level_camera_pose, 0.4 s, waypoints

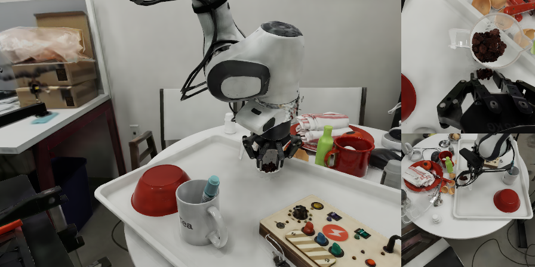R 150 348 596, 4 95 31, 100 -1 -10, 35. Camera 396, -2 39 92, 100 6 0
R537587399504595531600499490035

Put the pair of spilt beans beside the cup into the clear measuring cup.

R535583397503595531600500490000
